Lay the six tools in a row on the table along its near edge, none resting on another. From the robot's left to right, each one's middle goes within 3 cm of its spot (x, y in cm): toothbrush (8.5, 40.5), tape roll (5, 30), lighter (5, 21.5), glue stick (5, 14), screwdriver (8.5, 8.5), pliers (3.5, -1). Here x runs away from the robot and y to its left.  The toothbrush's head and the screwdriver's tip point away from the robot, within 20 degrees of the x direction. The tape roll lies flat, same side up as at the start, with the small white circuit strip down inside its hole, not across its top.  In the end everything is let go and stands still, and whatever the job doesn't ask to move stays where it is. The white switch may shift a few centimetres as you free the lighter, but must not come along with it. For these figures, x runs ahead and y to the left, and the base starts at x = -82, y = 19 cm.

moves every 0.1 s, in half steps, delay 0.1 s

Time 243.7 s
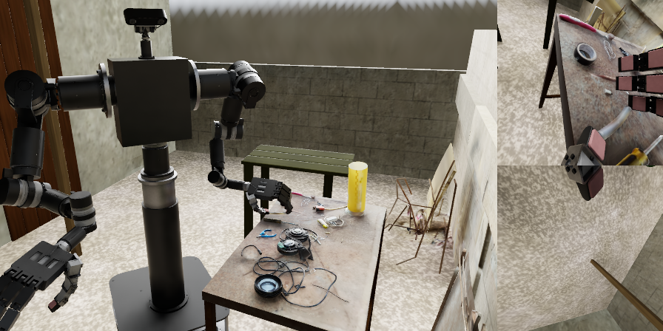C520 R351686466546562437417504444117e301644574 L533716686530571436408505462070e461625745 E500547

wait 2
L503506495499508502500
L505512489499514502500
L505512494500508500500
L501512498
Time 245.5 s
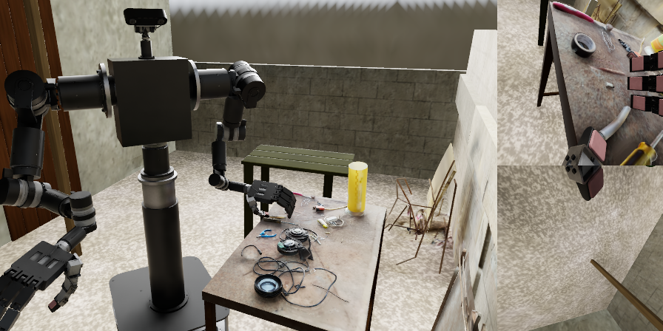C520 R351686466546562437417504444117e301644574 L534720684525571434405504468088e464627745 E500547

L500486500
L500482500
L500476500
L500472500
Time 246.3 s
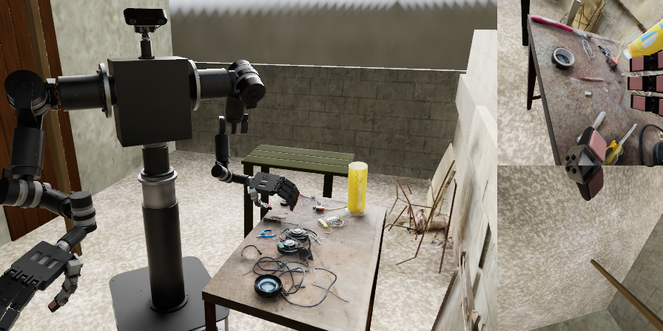C520 R351686466546562437417504444117e301644574 L539707682519568429402508482088e469621756 E500547

L538472492499518493500
L509494500
hold
hold
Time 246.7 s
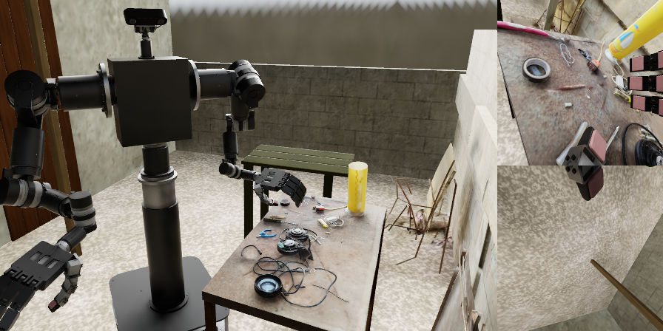C520 R351686466546562437417504444117e301644574 L545702681514567427401512493088e479619762 E500547

hold
L504502487500508500500e514502503
L519508453500526496500e555516501
L538518423504546488500e603528495
L562526415511560483500e642528488
L591528429518564478500e666516480
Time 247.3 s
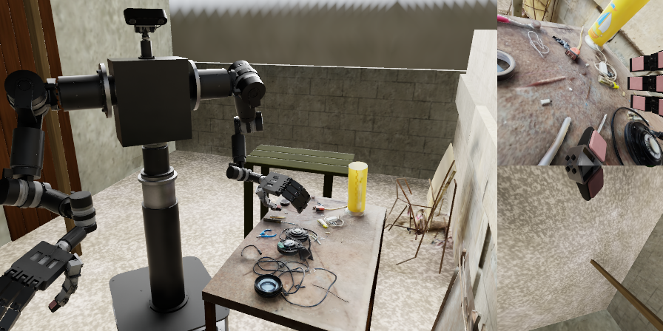C520 R352686466546562437418504444117e301644574 L550706669497569427403517520088e494622761 E500547

L619528458527562473500e673498476
L646520490535552470500e662478475
L659508516535538470500e636464478
L641496530529524477500e600464483
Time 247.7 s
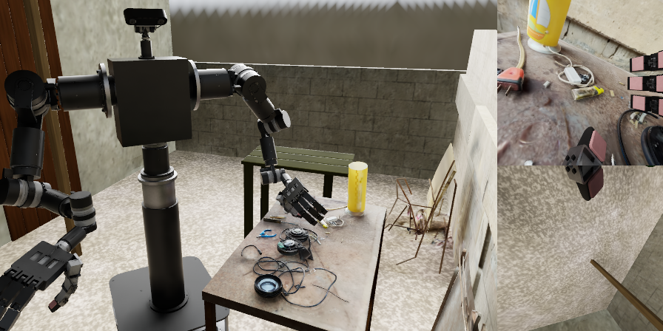C520 R351686466546562437417504444117e301644574 L577712663484585449425523562088e528621757 E500547

L591490523519512485500e557474493
L536494509505504494500e521490497
L506500501
hold
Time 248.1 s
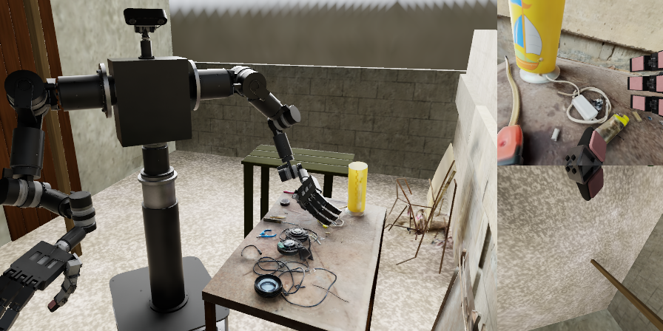C520 R351686466546562437417504444117e301644574 L593711666488591460433522571088e540616755 E500547

hold
hold
L501506503502502501500
L500512504503504499500
L501512503
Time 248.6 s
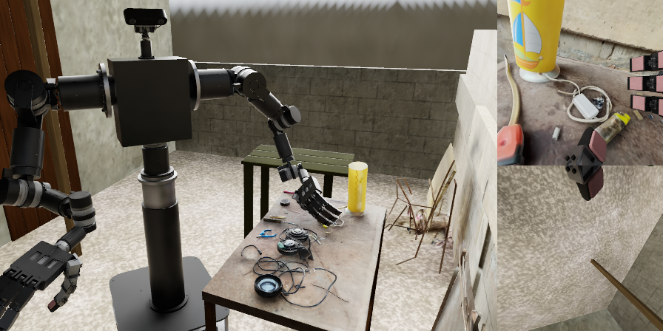C520 R351686466546562437417504444117e301644574 L593712666487591461434522572088e540617754 E500547

L500512500
L500514500
L500516500e507508486
L499512497e511506487
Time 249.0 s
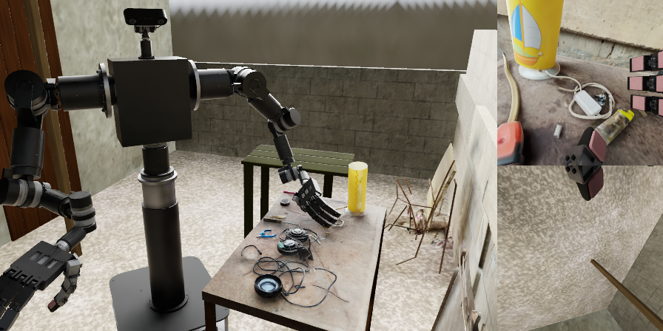C520 R351686466546562437417504444117e301644574 L593715667488591461435522572088e540619752 E500547

L499508497
L500506500
L500504500
L500502500499500502495
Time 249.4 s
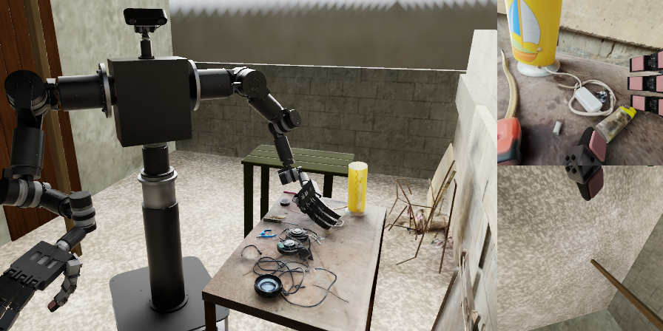C520 R351686466546562437417504444117e301644574 L593716666488591461435522573088e541620750 E500547

L500502500499500502495
L500502500500500500494
L500502500500500500494
L500500500500500500495
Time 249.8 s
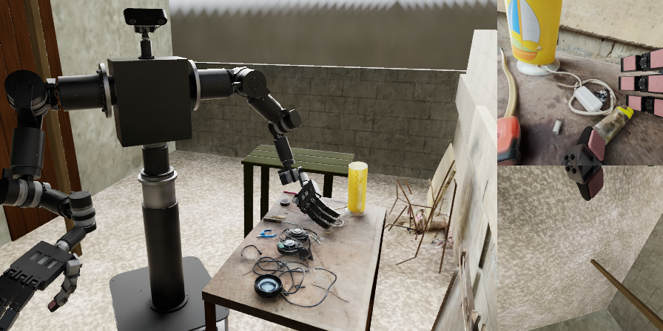C520 R351686466546562437417504444117e301644574 L593717666487591461435522572076e541620750 E500547

L500500500500500500494
hold
hold
L496500498
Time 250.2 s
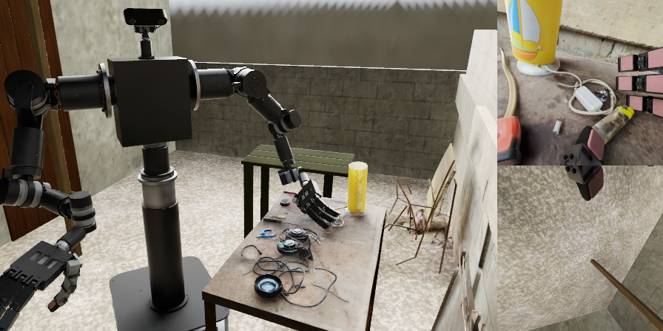C520 R351686466546562437417504444117e301644574 L593717667487591461435521572070e541620750 E500547

L493498496
L492490498
L492484498
L496476500
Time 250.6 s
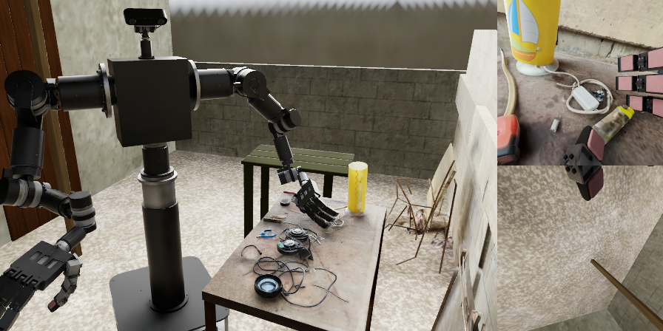C520 R351686466546562437417504444117e301644574 L591715666487591461435522572070e541618752 E500547

L499468502
L488460512499496502500
L473452523499494506500
L458450535500492509500
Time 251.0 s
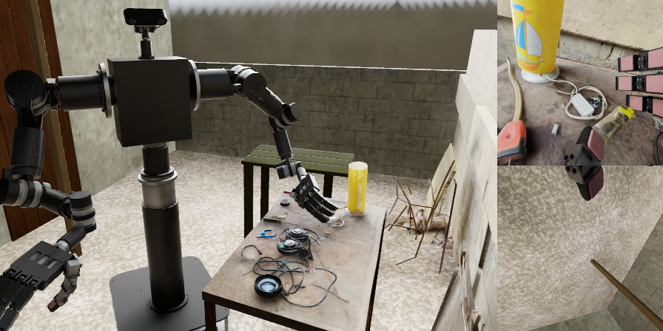C520 R351686466546562437417504444117e301644574 L588706668486591460432520571070e541610760 E500547

L448450543501492507500
L469474527500496504500
L494496508
hold
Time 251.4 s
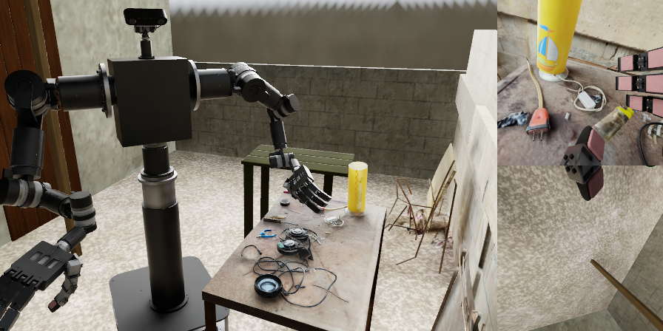C520 R351686466546562437417504444117e301644574 L582700673485590460429518568070e539602768 E500547

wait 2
L478514518e487504505
L420544559501498503500e452514516
L358568604502494505500e412520530
L326564629503490504500e389516537
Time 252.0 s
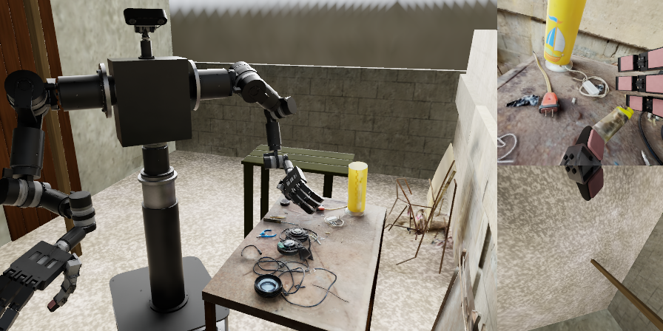C520 R351686467546562437417504444117e301644574 L570706682485590459428518567070e532604770 E500547

L334544622504490502500e392504534
L387522581503492504500e425498521
L456508532e471498508
L493502505
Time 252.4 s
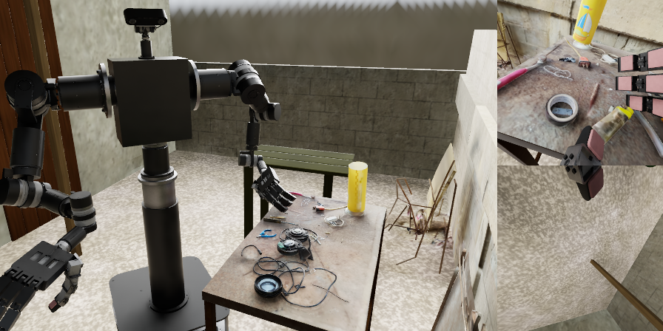C520 R352686466546562437418504444117e301644574 L542713703486591460424516563070e514605776 E500547

hold
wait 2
L499506497
L500512496
L500514496
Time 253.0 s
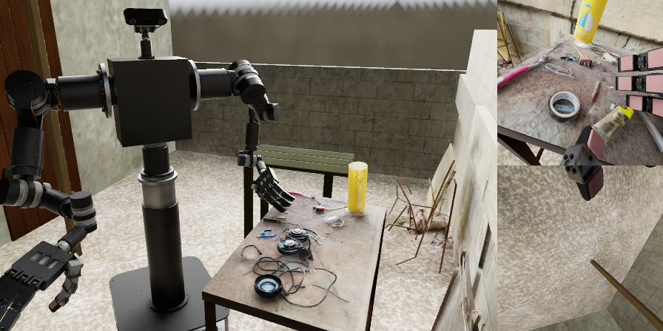C520 R352686466546562437418504443117e301644574 L541714703486591460424516563070e513606776 E500547

L499512497
L501510498
L501508498
L498506499
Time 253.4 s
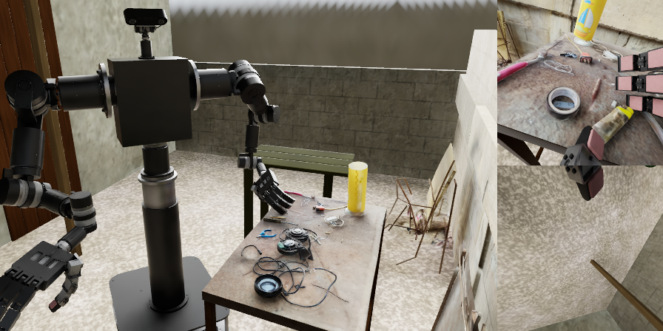C520 R352686466546562437418504443117e301644574 L541717703486591460424516563070e512608774 E500547

L498504499
L501502498500500500509
L501500498500500500509
hold
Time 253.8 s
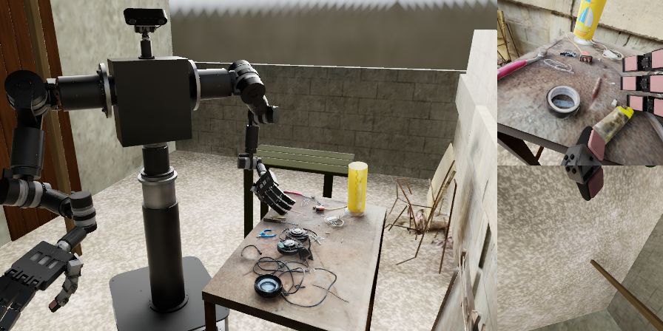C520 R352686466546562437418504443117e301644574 L541717703486591460424516563078e512609774 E500547

hold
hold
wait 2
L500500500500500500512
L500500500500500500512
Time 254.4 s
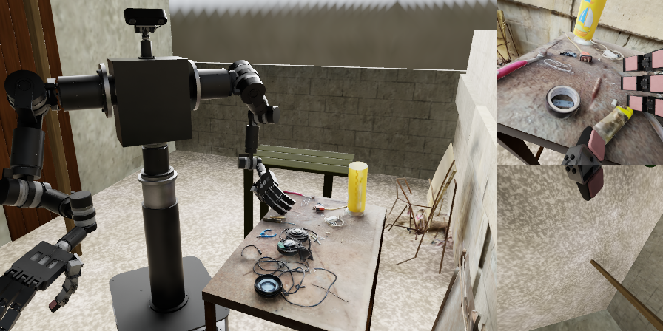C520 R352686466546562437418504443117e301644574 L541717703486591460424516563082e512609774 E500547

L499498502
hold
L499496502
L500492500
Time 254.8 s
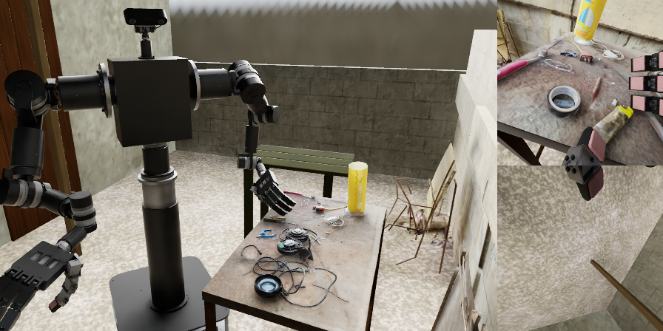C520 R352686466546562437418504444117e301644574 L541717703486591460424516562089e512608774 E500547

L500486500
L500480500
L502476501
L502472501
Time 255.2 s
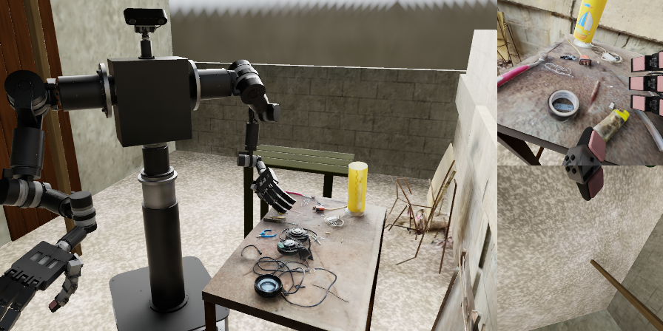C520 R352686466546562437418504444117e301644574 L541714703486591460424516563089e513605776 E500547

L496462485493500510485
L491452469483500521485
L491450451480498522500
L488450438481498520500
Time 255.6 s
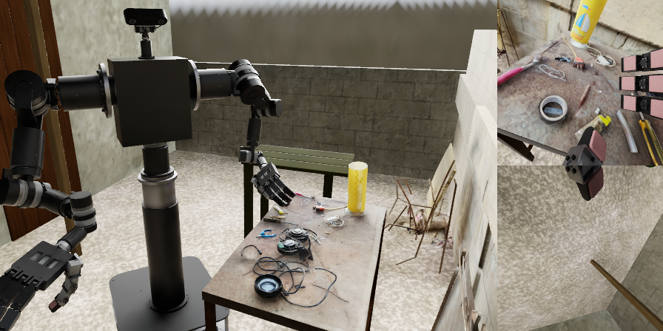C520 R352686466546562437418504444117e301644574 L539703696475583451421512560074e517600778 E500547

L494472463488500510500
L499494493
hold
hold
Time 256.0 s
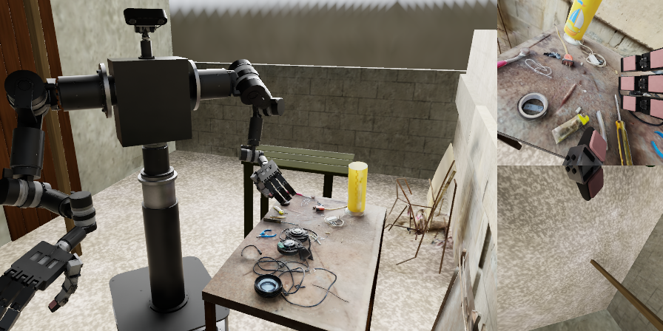C520 R351686466546562437418504444117e301644574 L538700691472580446421512560074e518603776 E500547

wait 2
L495514475499500502500e495518491
L480542410495498506500e481566462
L462560334489498513500e469612427
L452556286486502515500e470628398
L453534289485504513500e477612393
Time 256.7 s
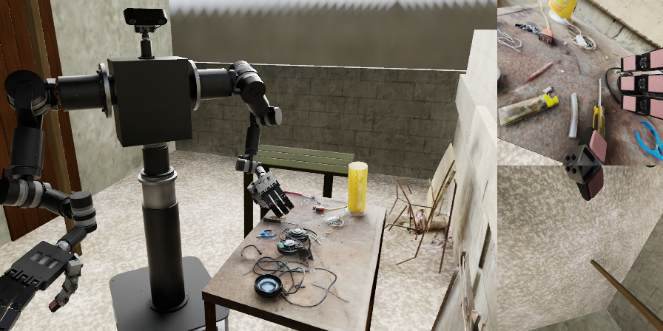C520 R352686466546562437418504444117e301644574 L532710666466575443420509559074e514615768 E500547

L467510354490504506500e486570424
L488500443e495526469
L500500491
hold
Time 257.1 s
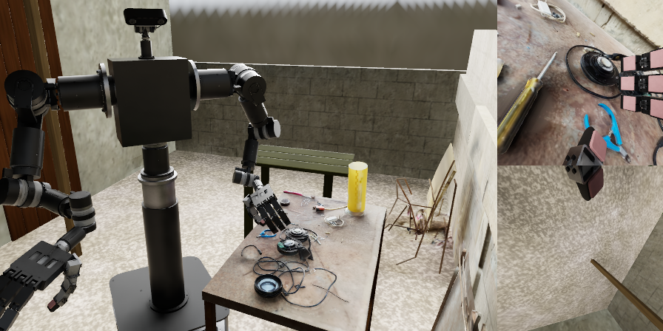C520 R351686466546562437417504444117e301644574 L526713641462570440421509561074e512628754 E500547

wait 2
L500504500497500501500
L500510500
L498514499
L498514499
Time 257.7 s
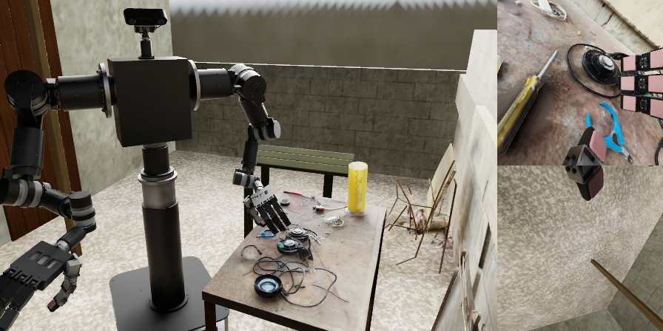C520 R351686466546562437417504444117e301644574 L526715641461569439421509560074e512630752 E500547

L500514500
L500514500
L500512500
L500508500
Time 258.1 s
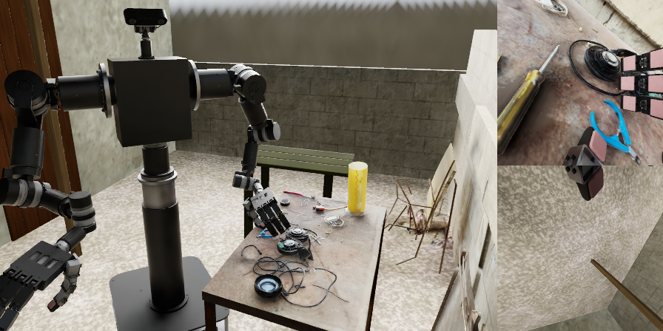C520 R351686466546562437417504444117e301644574 L526717641461569439421509560074e512631751 E500547

L500506500
L500504500
L500502500500500500495
L498502499500500500495
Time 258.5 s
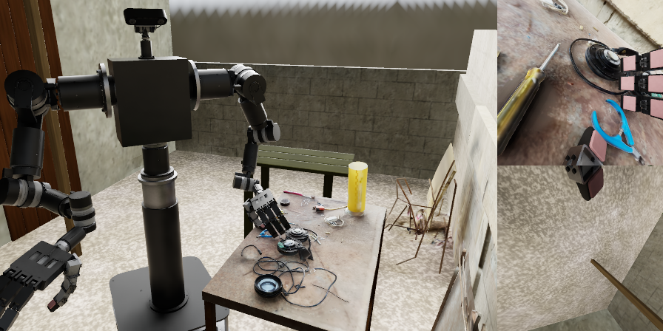C520 R351686466546562437417504444117e301644574 L526718641461569439421509560071e511632750 E500547

L498502499500500500494
L500502500500500500494
L500502500500500500495
L500500500500500500494
